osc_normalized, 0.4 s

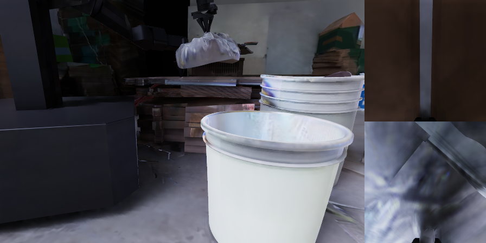R 534 153 547, 26 20 -94, 64 -76 1, 9. L 511 553 351, 0 11 -99, 100 2 0, 4. Camera 191 -735 352, 24 94 -24, 97 -25 0

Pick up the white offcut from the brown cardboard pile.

[0.044, 0.093, -0.263, 0.003, 0.000, 0.016, 0.96, -0.026, -0.081, 0.206, 0.071, -0.003, -0.192, 1.00]
